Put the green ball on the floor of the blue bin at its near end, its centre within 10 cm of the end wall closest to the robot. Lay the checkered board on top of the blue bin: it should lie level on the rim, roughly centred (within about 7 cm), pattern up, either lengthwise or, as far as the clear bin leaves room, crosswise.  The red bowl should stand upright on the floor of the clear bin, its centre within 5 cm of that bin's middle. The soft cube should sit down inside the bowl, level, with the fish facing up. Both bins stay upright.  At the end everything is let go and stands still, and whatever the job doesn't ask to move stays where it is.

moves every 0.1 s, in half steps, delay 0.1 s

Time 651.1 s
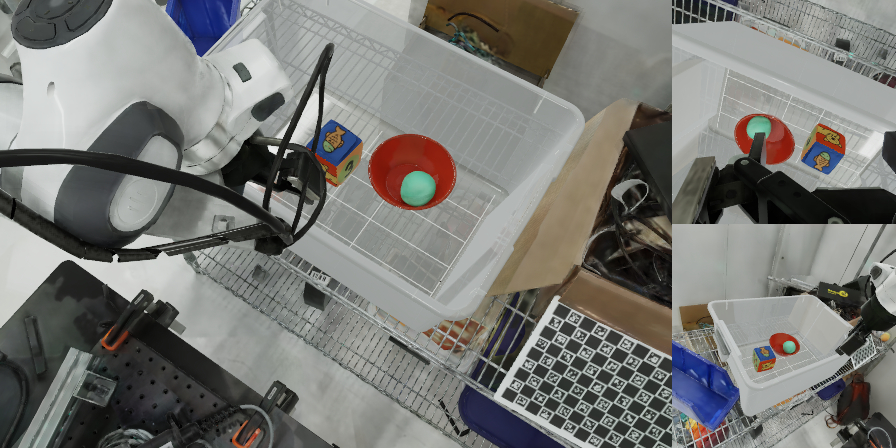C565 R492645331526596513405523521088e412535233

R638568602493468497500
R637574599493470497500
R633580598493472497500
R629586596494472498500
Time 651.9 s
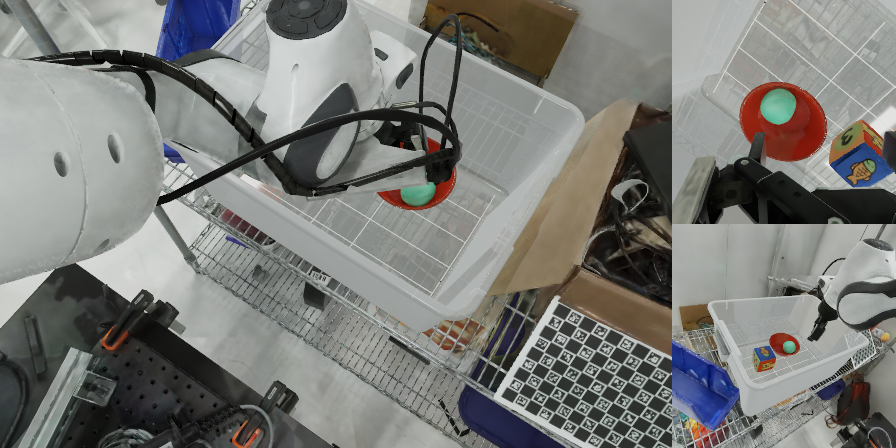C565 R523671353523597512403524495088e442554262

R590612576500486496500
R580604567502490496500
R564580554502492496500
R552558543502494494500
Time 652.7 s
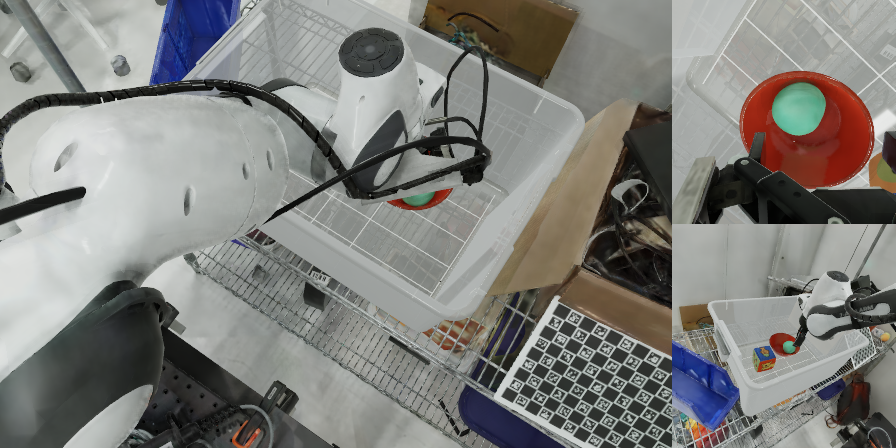C565 R535693363522597513403524490088e454574274

R518490509
R515492506
R511496505
R508498501
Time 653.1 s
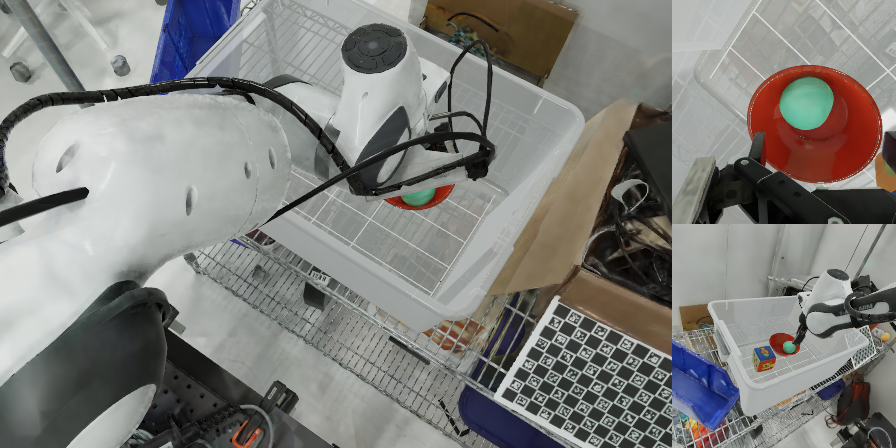C565 R536691364524596514404525489088e455575274

R502500501
hold
hold
R496500500
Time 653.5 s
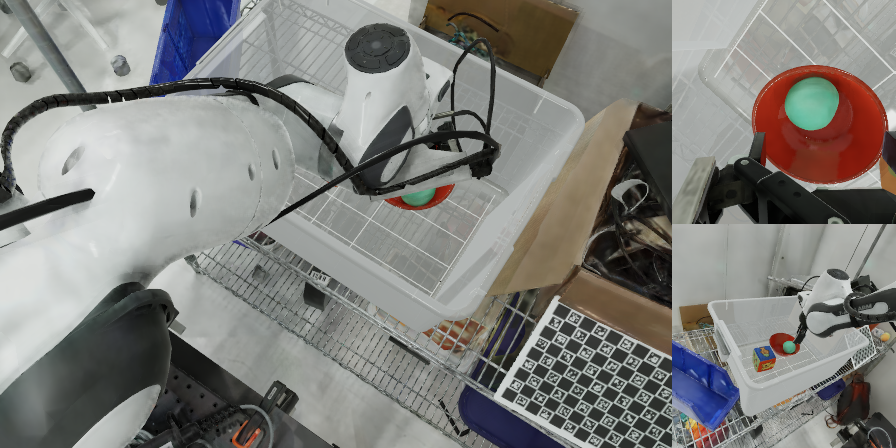C565 R537691364524596513404525489088e455575274

hold
hold
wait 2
R504528506500502500490
R510556513500502500490
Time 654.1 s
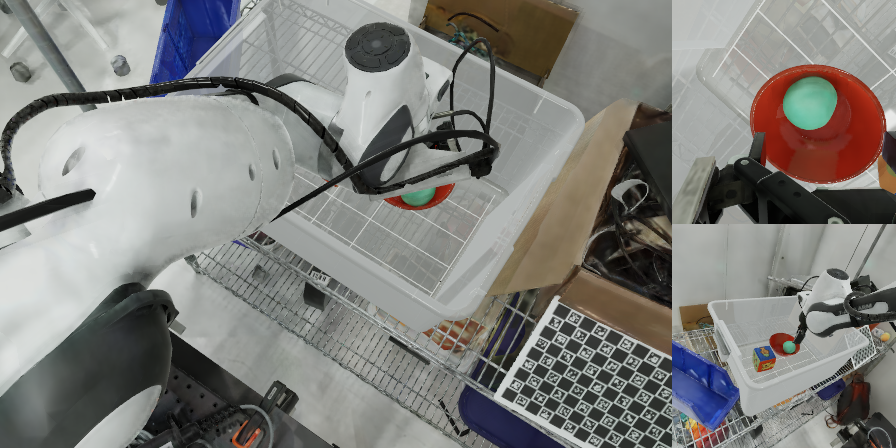C565 R537692364523596513404525489087e456577274

R512568518502504501492
R520584521
R524584525
R528578527
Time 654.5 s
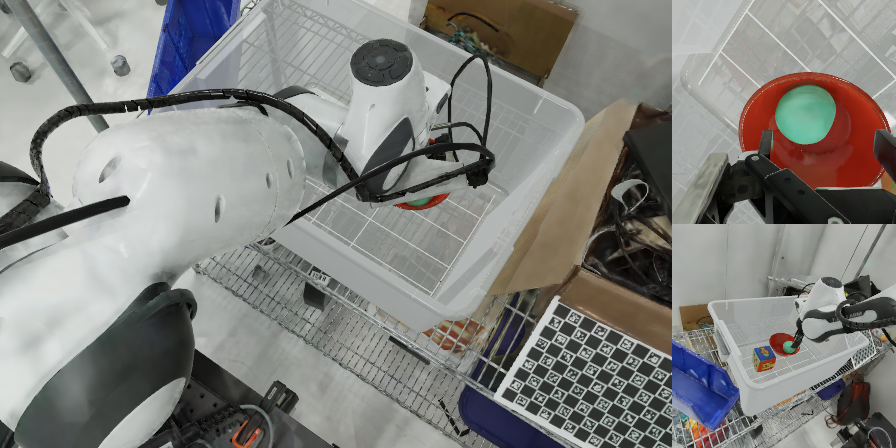C565 R537703365521597512403523489078e458583276

R525554523
R524544521504502495500
R522536520504502495500
R520532519
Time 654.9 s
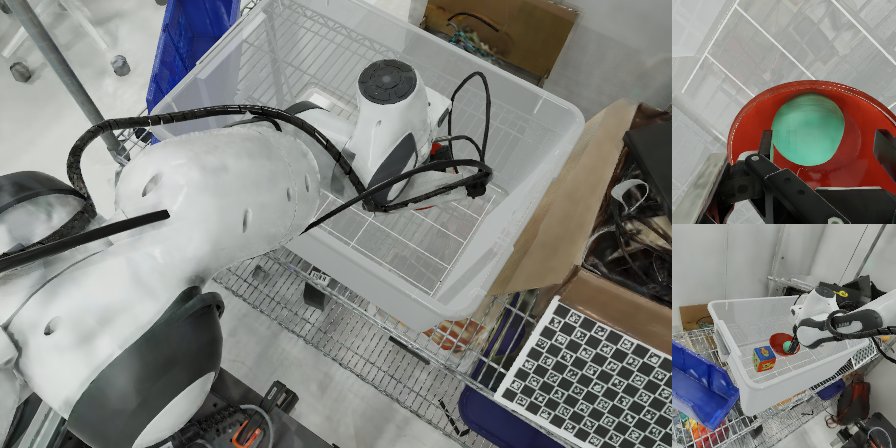C565 R539711367521597512403522489078e460591279

R519532516
R518528514
R516524513
R516522513
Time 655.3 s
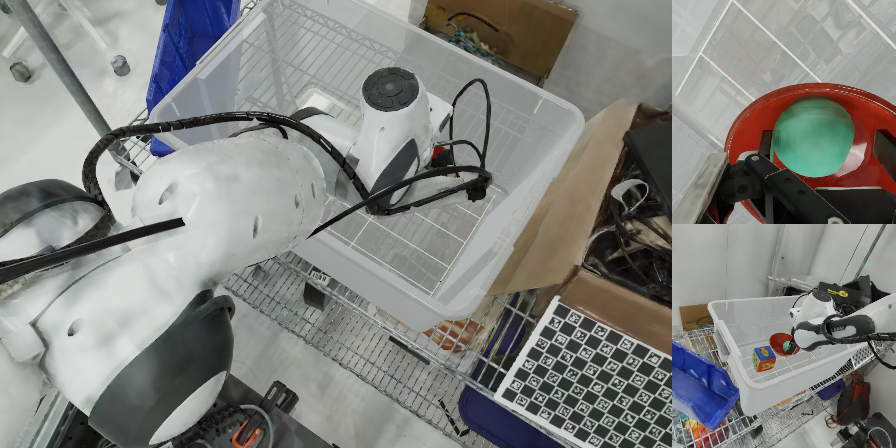C565 R541715368521597512403522490078e461596279

R514520512
R514520512
R511516511
R510510508
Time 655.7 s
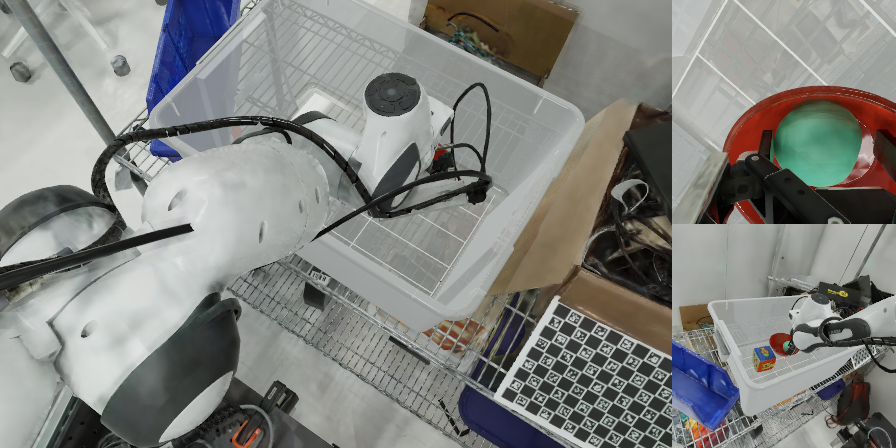C565 R542718368521597512403523490078e461598280

R510504508
R508502507
R506502507
R505502504
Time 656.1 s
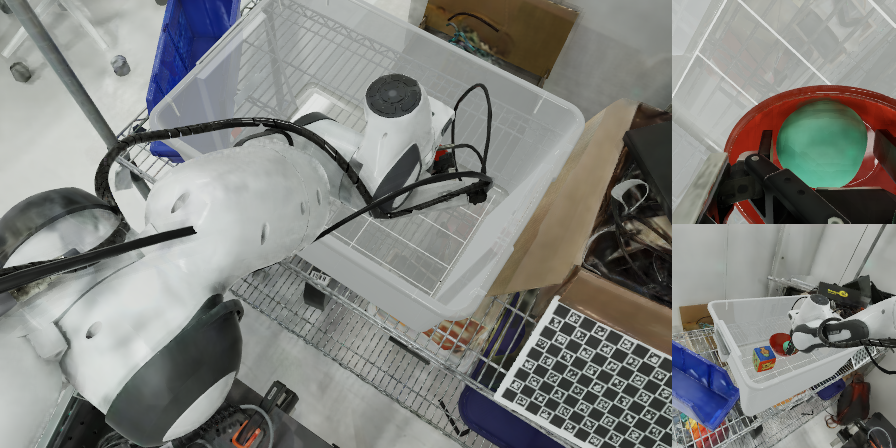C565 R542718369522597513403523490078e461600280

R505502504
R505502504
R503502503
hold
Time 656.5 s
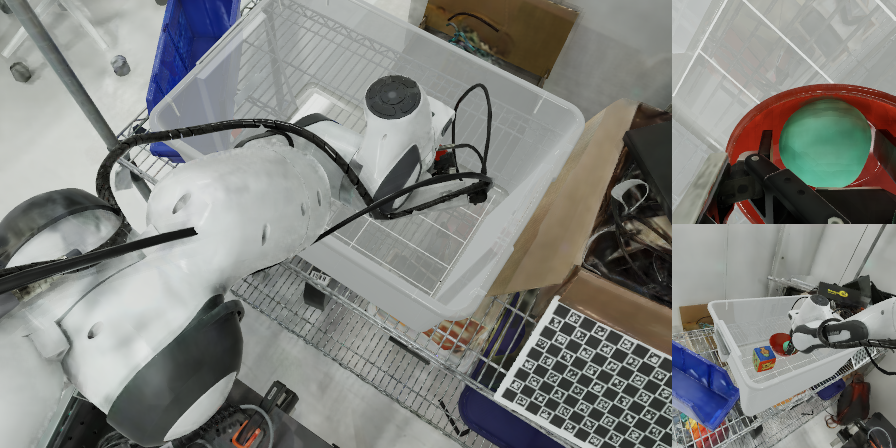C565 R543718369523596514403524490078e461600280

hold
hold
hold
hold
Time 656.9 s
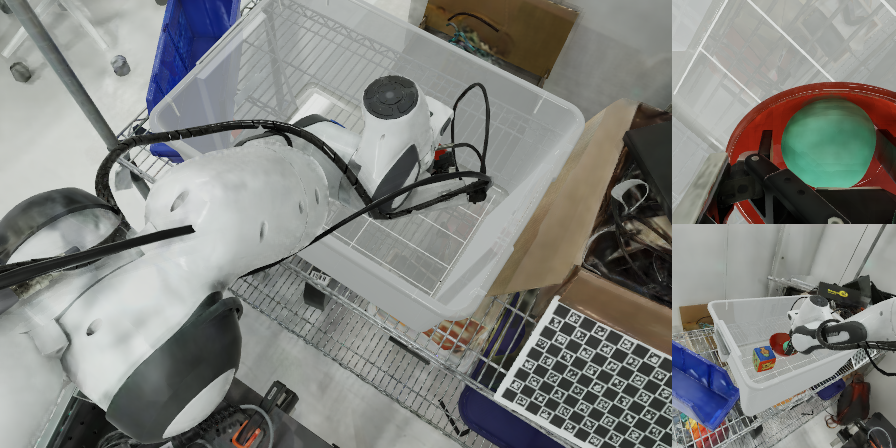C565 R543719369523596513404525489078e461600281

hold
hold
R500498500500502500460
R500498500499500502460
R498498499499500502460
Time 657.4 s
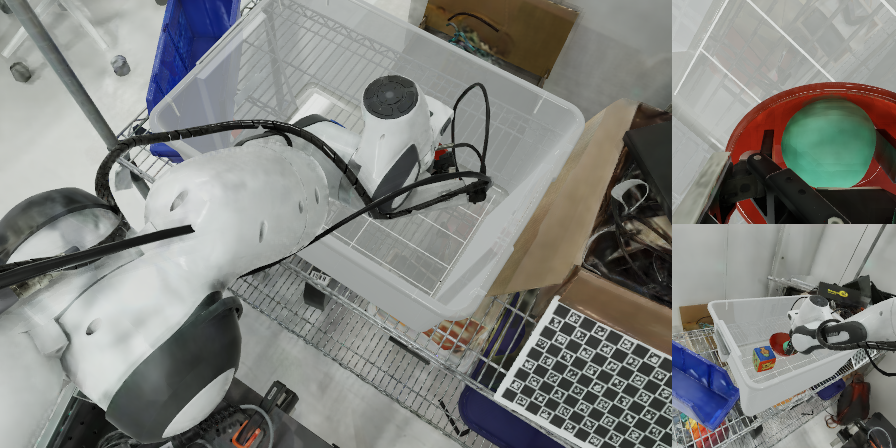C565 R543718369523596513404525490066e461600281

R499498497499500502460
R490474492499500502460
R482448486499502502460
R471404475499504502460
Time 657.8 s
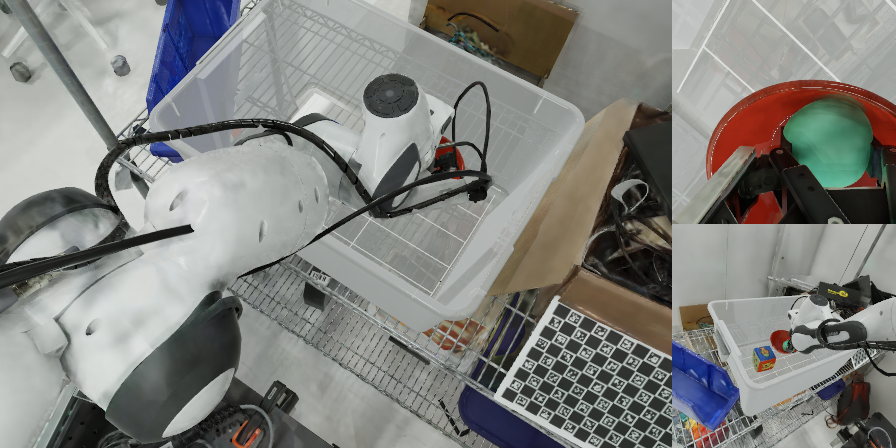C565 R543717370524596514404525490052e461598280

R457366463498504504460
R444340451498506504490
R432330440498508506490
R423332430497510507490
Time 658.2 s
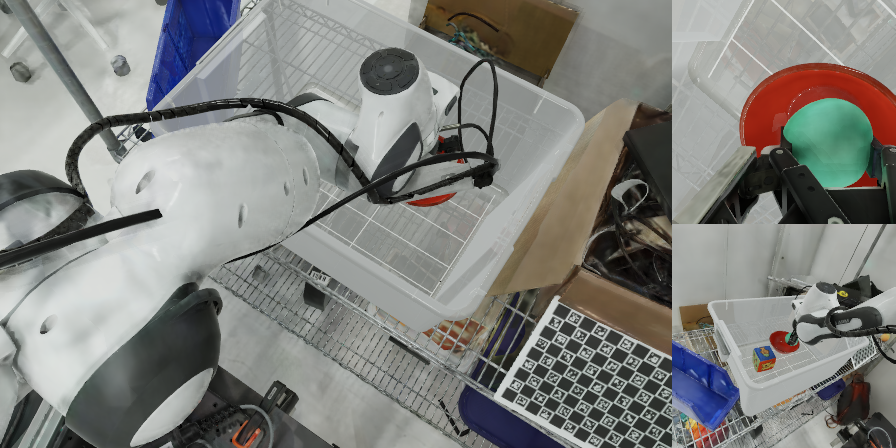C565 R542699369526595515404527494052e457585277

R417336423496510509490
R413340421496510509490
R411344422496510509490
R406346429498514510490
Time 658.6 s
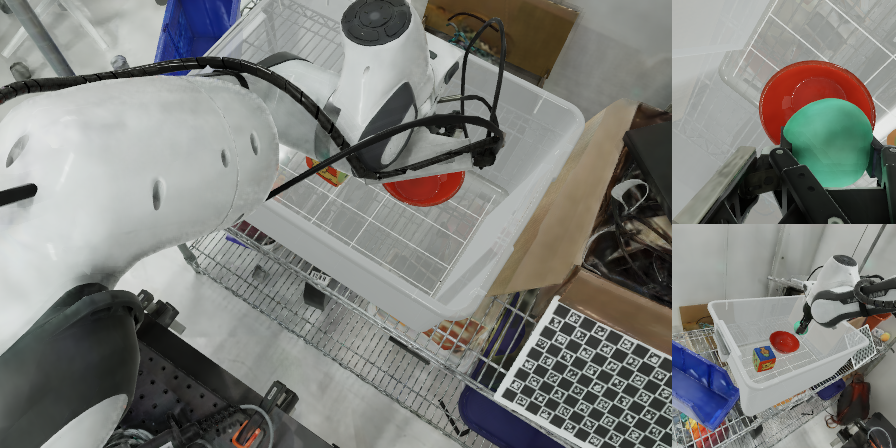C565 R536675363526596513404526499052e450566270

R402350434500518511490
R389356450502528512490
R378362465504536512490
R365378488507548514490
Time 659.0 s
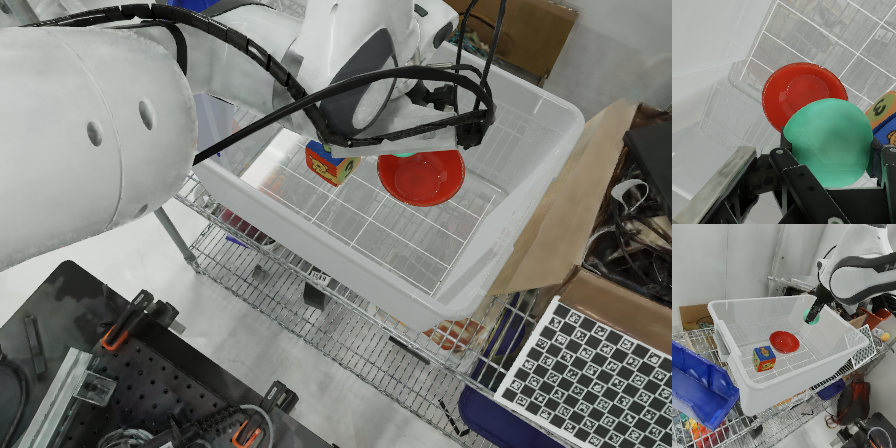C565 R527653358525596512404523512052e440553262

R358392503510556513490
R359416516510562513490
R365434523509566515490
R376452529509570515490
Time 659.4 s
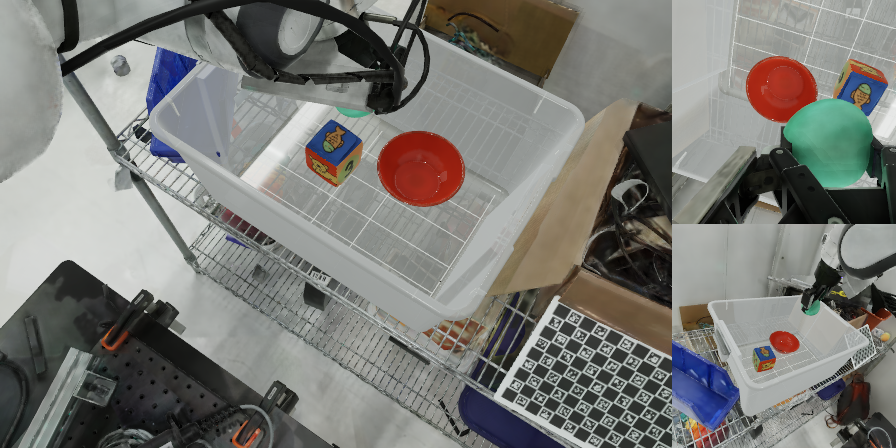C565 R508638363523597511411517542052e431546258

R387462534510570513490
R397468540510570513490
R402472544510570513490
R407476548510572513490
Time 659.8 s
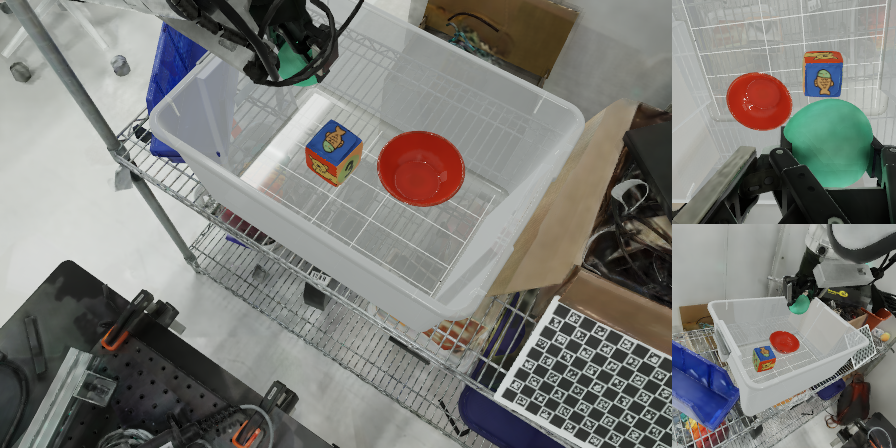C565 R492633371521597509432508572052e426545259

R409480553510572513490
R414488558510572513490
R415494560510570513490
R416500563510570513490
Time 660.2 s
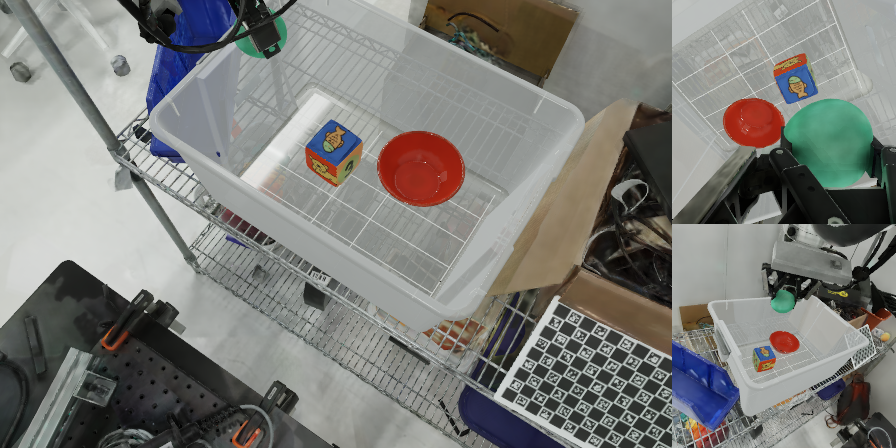C565 R479630379520598509463499593052e423547263

R416504563509570515490
R415510565509572515490
R414514567508572516490
R416524569508572516490
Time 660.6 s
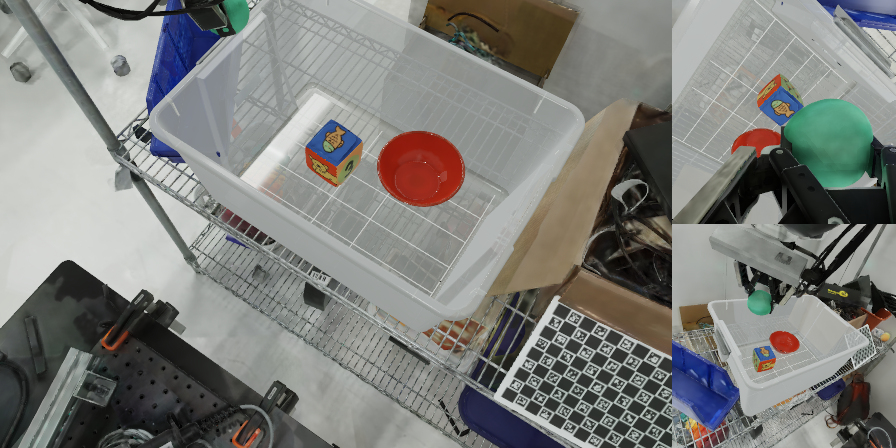C565 R466632389518598509499491600052e421550269

R414532568508572516490
R413550570506570518490
R412566572506570518490
R416590569506566518490
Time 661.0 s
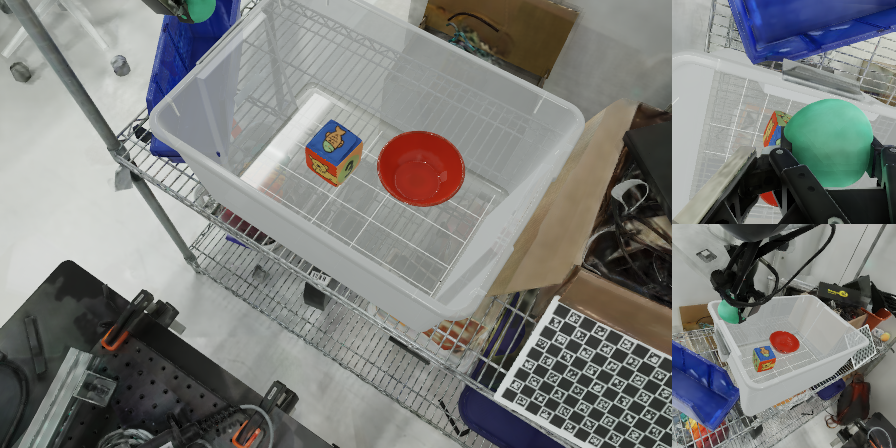C565 R453638400514599509535487593052e419556277

R421608567505560519490
R437626559504550517490
R450636553504542517490
R468642541504532517490
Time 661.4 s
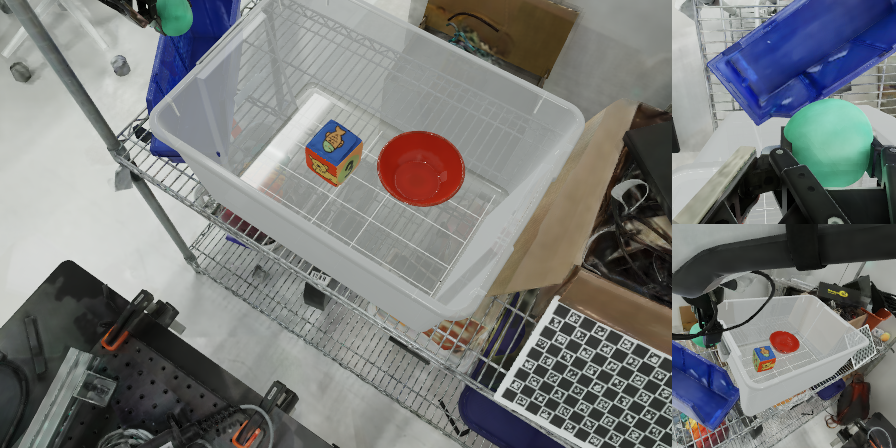C565 R442656407509599507561489579052e418566286

R476646533502524516490
R486632523503516514490
R491618516502510512490
R495586513503506510490
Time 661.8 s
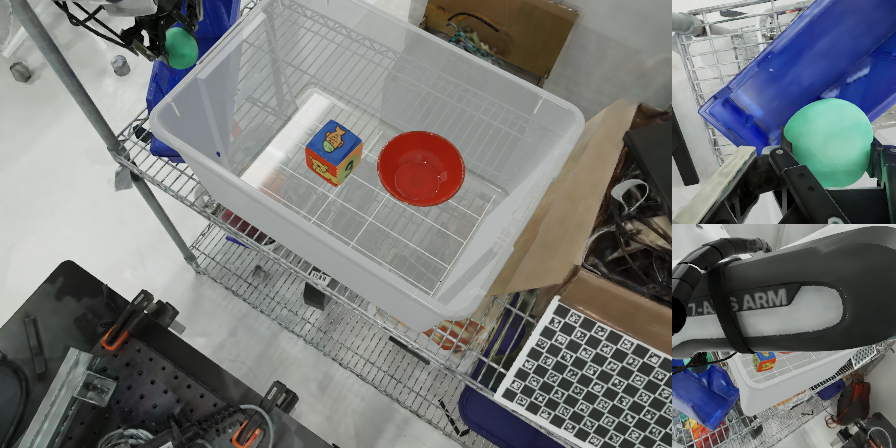C565 R440679410504600507569492572052e418575293

R496560509503502510490
R496528509503502508490
R497508507501500507490
R495496507501500507490
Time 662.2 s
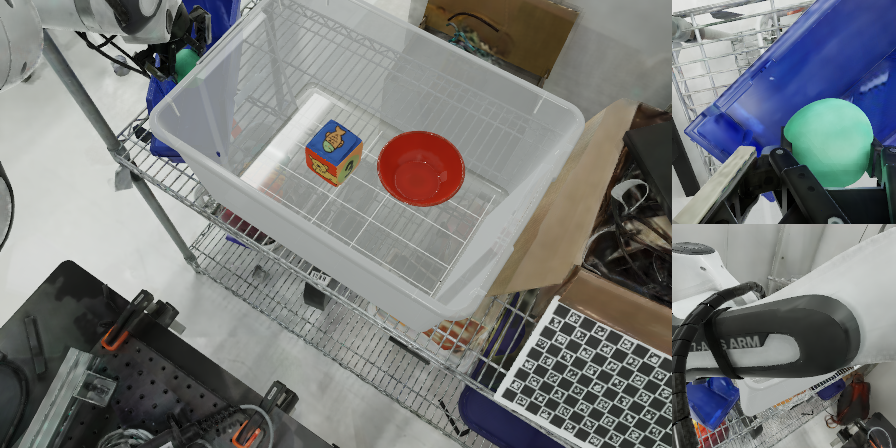C565 R440688411503600507570493571052e419580295

R494492504501500507490
R493494501501500507490
R494496500501500507490
R494496500
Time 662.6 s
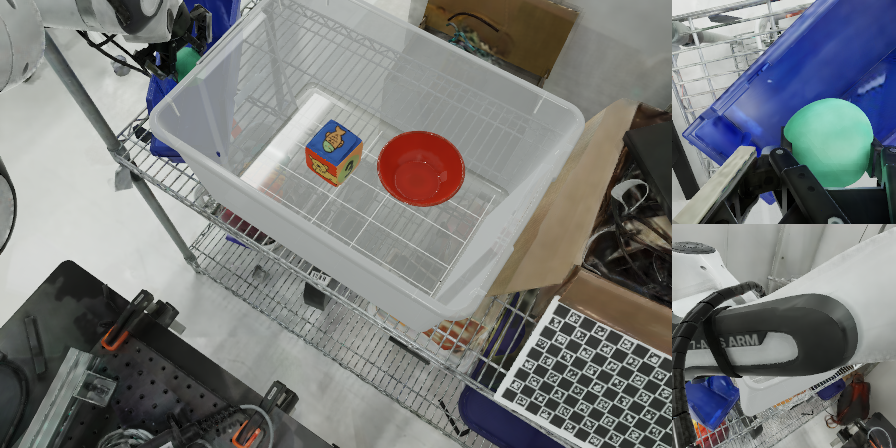C565 R440687412502600508570493571052e419580296

R496496500
R496496500
R496498498
R496498498
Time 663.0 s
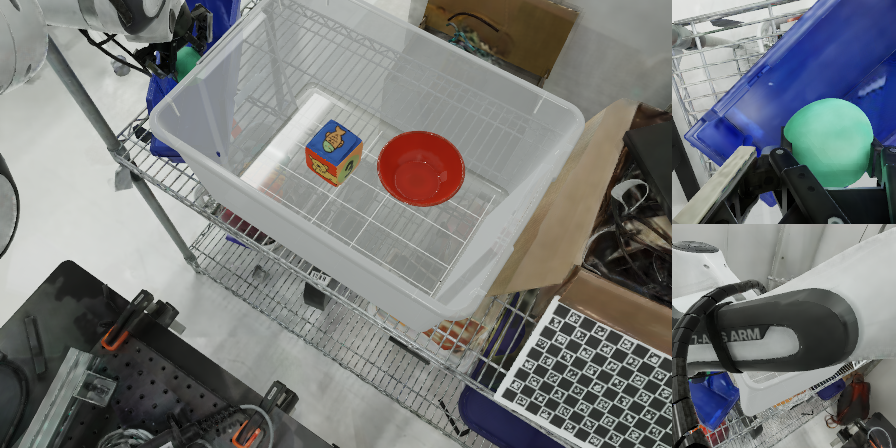C565 R440687412500600508570494571052e420580296

R497498497
hold
hold
hold
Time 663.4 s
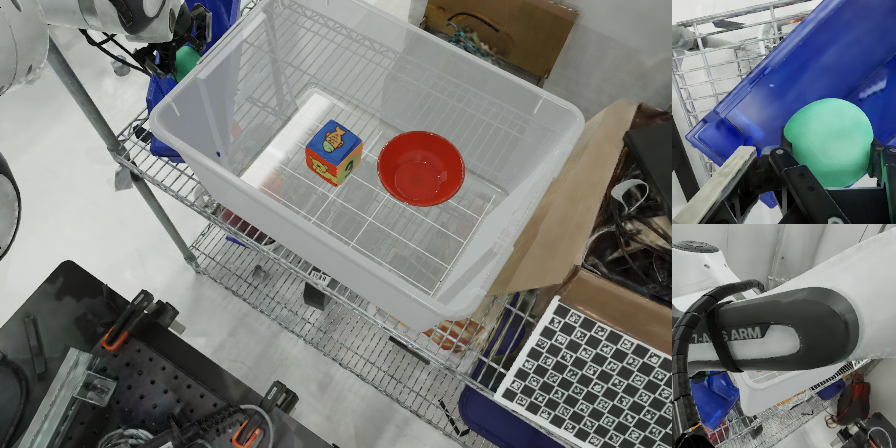C565 R439687412500600508570494571052e420581296

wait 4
R501524487496502494490
R502550479493504491490
R502574473493506486490
R504590474492508482490
R509598478493508480490
R511598483493506480490
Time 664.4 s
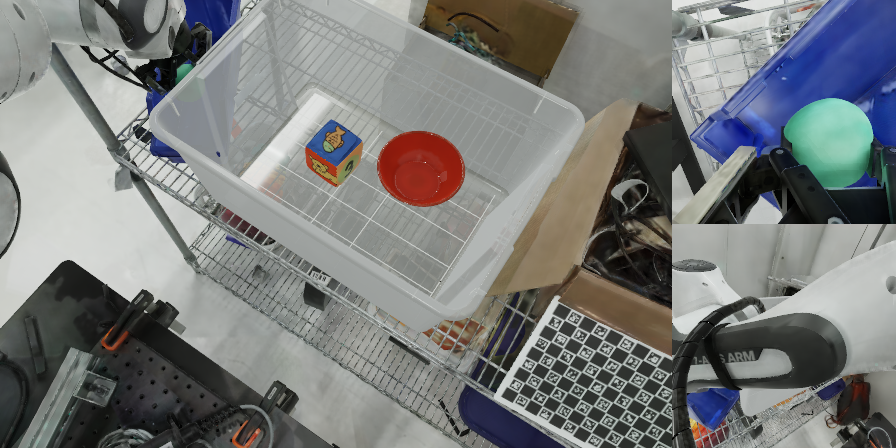C565 R438697407503600503571496570052e418583297

R513592488493504480490
R518580494494502482490
R517568501498502484490
R517544511500502485490
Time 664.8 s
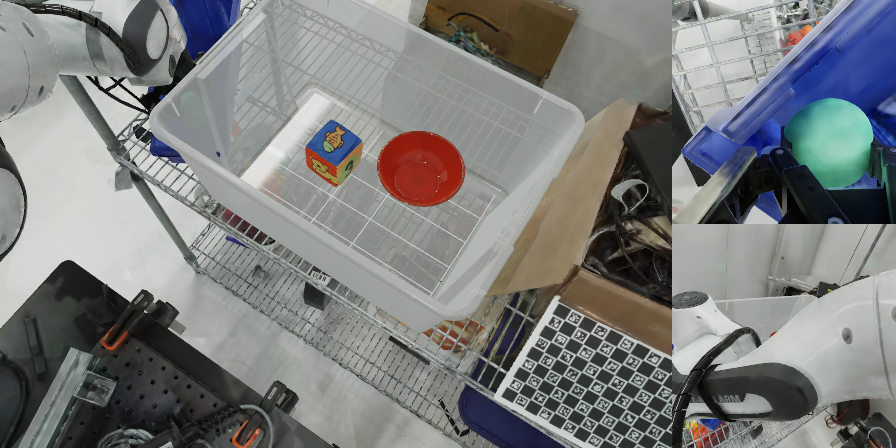C565 R438709402507600498571497571052e417588299

R517536516501502487490
R517532518501500487490
R515532515501500487490
R515534515501500487490
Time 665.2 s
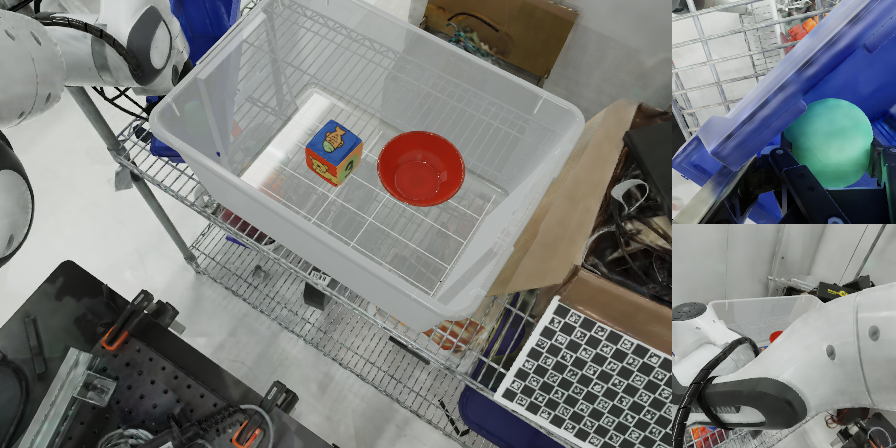C565 R439713402508600497571497571052e416591300

R514532514501500487490
R513530516500500489490
R513530516500500489490
R514528514500500489490
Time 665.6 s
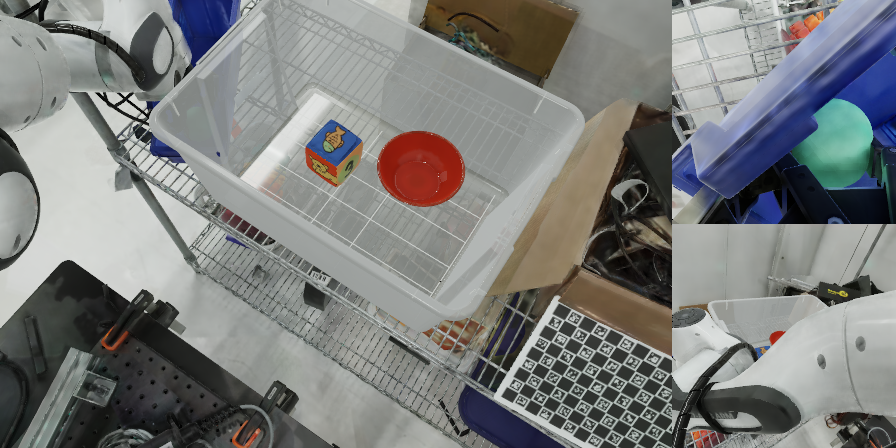C565 R439716401509600496570497571052e416593301

R514522514500500489490
R514516514500500489490
R513510516502500490490
R514508514502500490490
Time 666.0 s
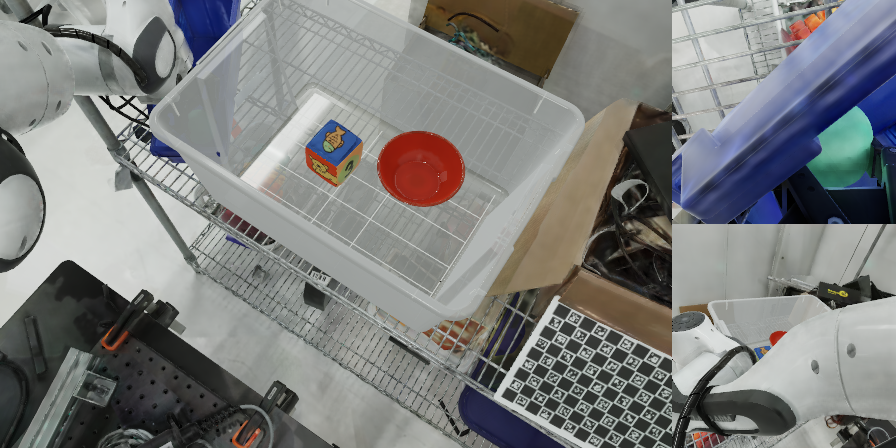C565 R439718401509599495570497571052e416595301

R512508513502500490490
R513508512502500490490
R508510512502502490490
R504508510500502494490
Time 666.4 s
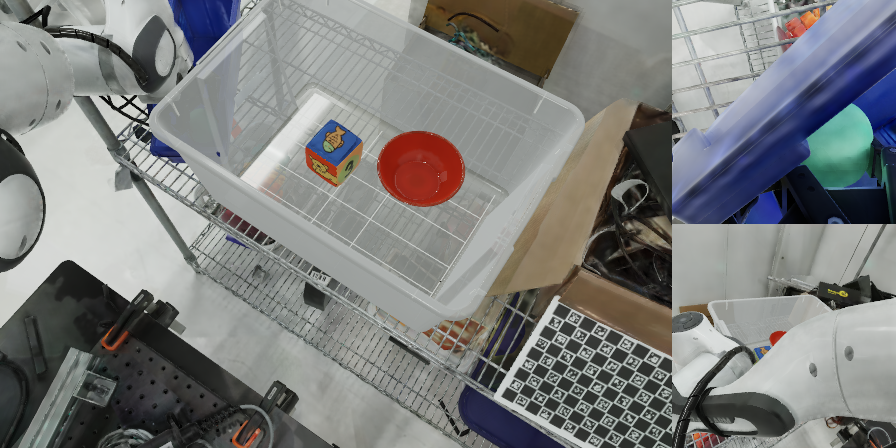C565 R440718402512599496570495572052e416596302

R503506508
R503502503
hold
hold
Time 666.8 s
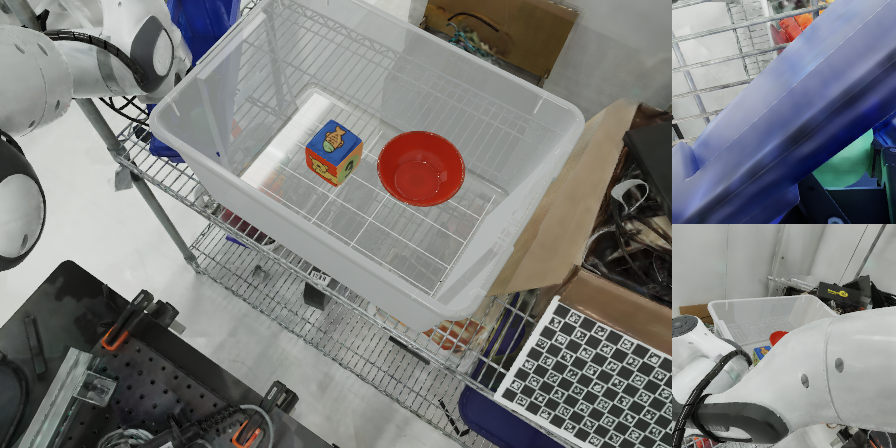C565 R441719403514599496570493571052e415597302

R499498497
R499498497
R500498496
R500498496
R500498496
R500498496
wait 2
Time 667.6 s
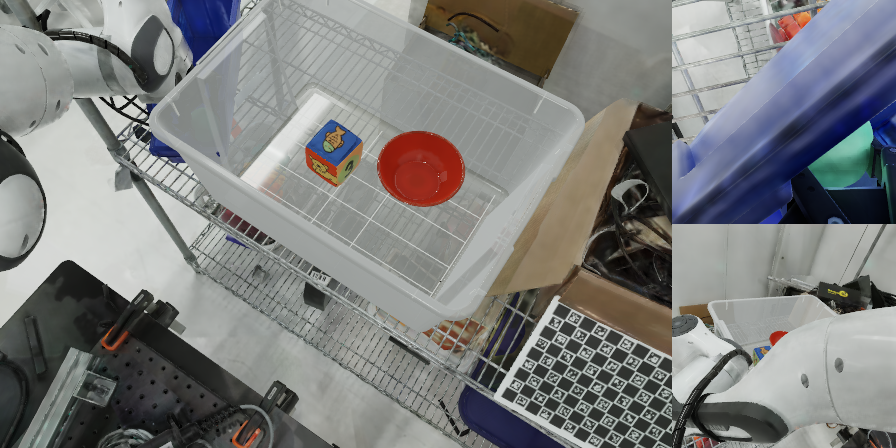C565 R441719403514599496570493571052e415597302

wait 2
R496498498
R496498498
R496498498500500500516
R496496498500500500516
R496496498500500500516
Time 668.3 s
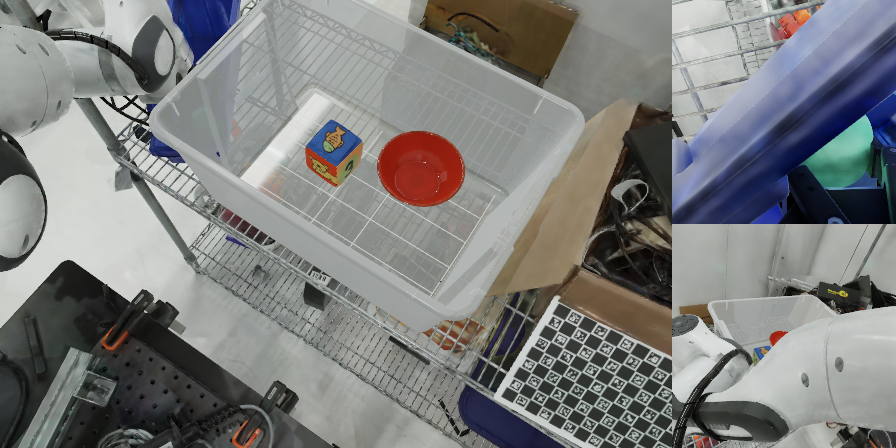C565 R441719403514599496570493571058e415597302

R496496498500500500511
R495476502500502504500
R495454507501504507500
R493426512504506510500
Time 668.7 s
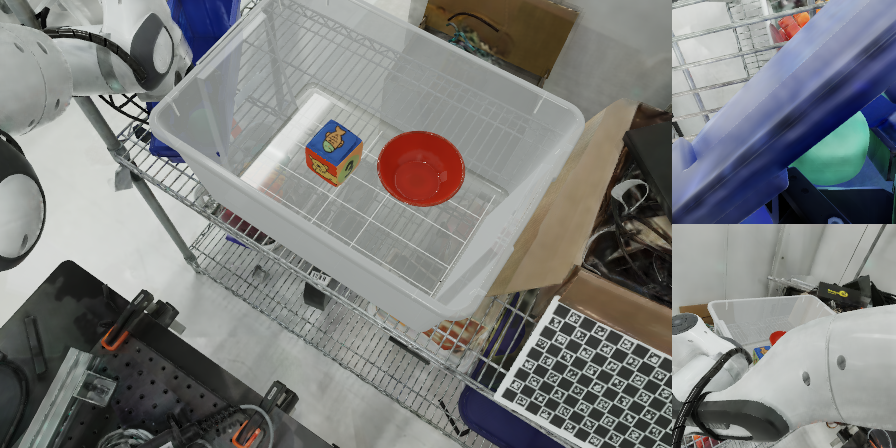C565 R441717404513599496570493571068e415596302

R494404515505508515500
R491388516504508517500
R491378516503506519500
R491366516502504516500
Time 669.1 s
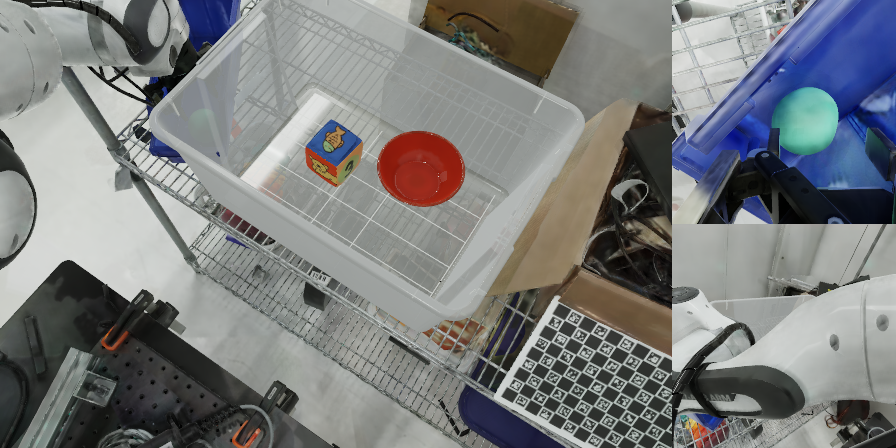C565 R440701407508600498574496567068e417589299

R494358519502502516500
R499354519499498513500
R502354520498496510500
R515358515496492505500
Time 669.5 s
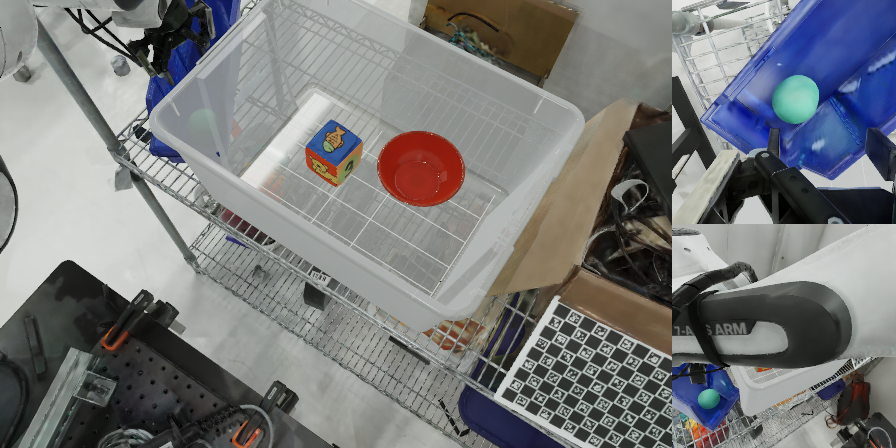C565 R441678409504600497575499566068e418582297

R527362513494488500500
R558384500494488498500
R589402489495488496500
R622436472497490497500
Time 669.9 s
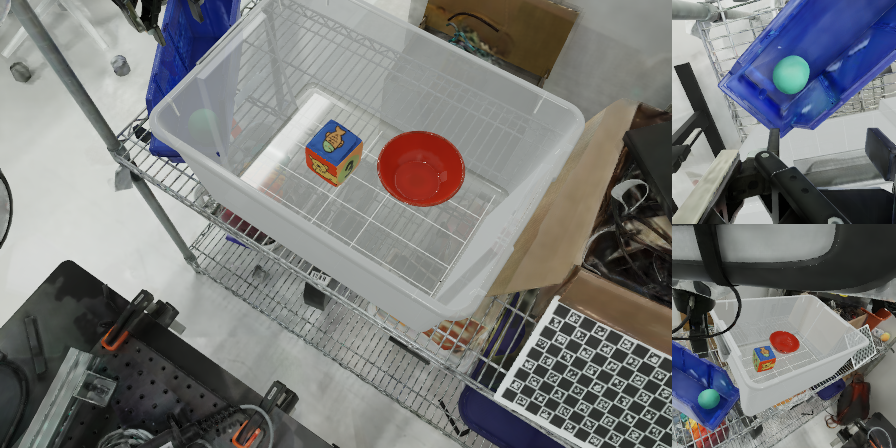C565 R446656408504600493573502569068e420580295

R640462460499490497500
R645488451501492498500
R643504442501494498500
R635528439501494498500
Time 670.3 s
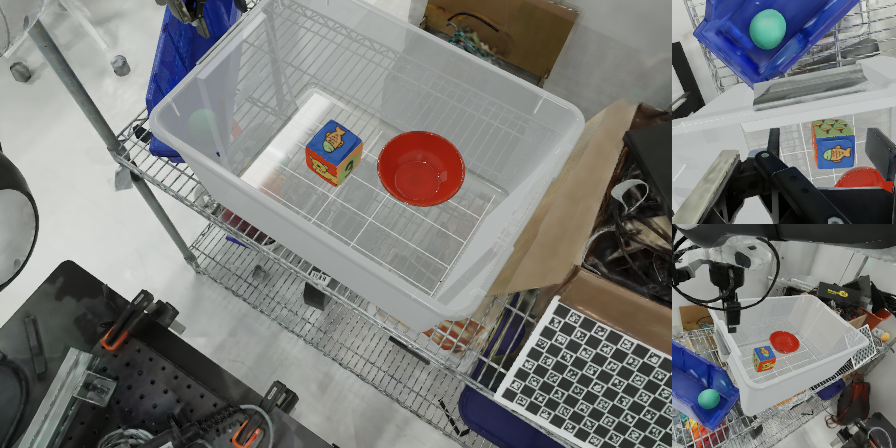C565 R468651401505600493571502570068e427578292

R630544441503494497500
R619572447503494497500
R611592450505494498500
R595614459504494500500
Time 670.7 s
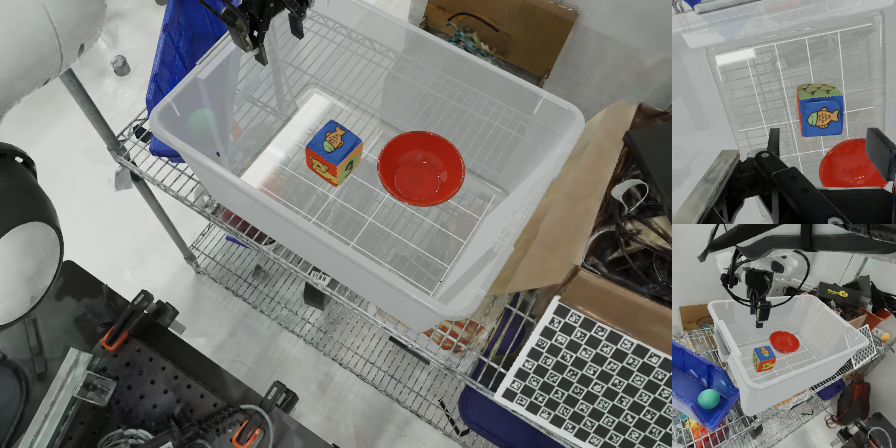C565 R488658392505600493571501570068e434577289

R583630467504494500500
R564630481
R551628491
R534604501
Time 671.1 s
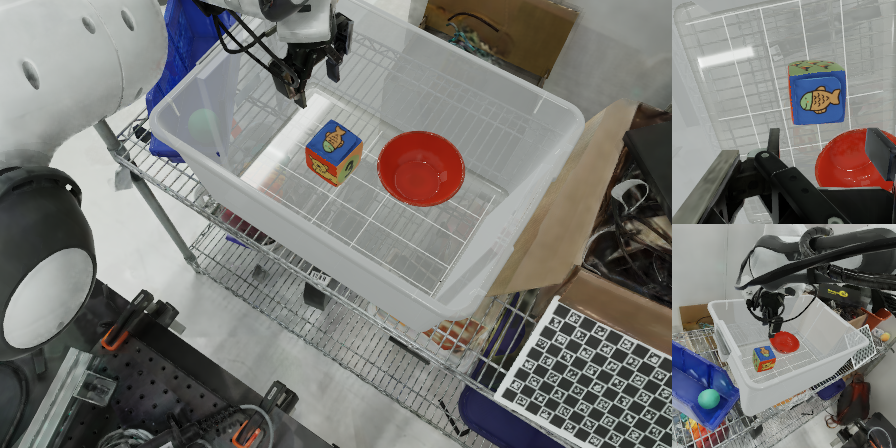C565 R499675386505600493571502571068e439580288

R526580506
R518550509
R513528512505496498500
R512514513
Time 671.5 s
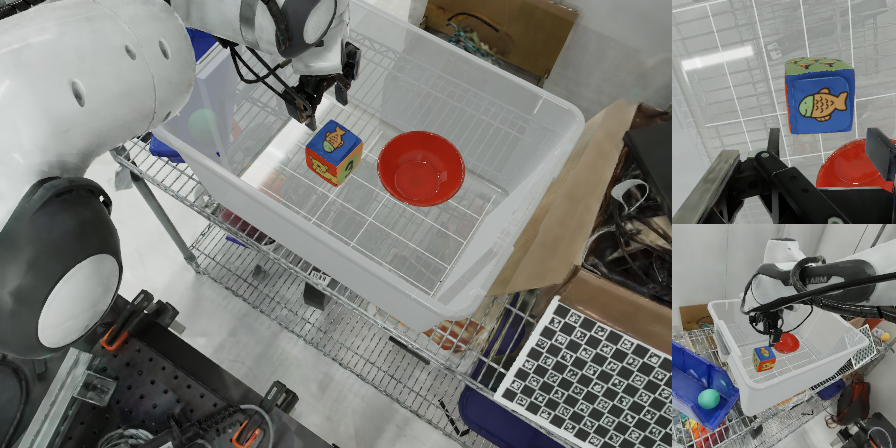C565 R501684385505600493570502571068e441584289

R513510512
R511510511
R511510511
R507512509
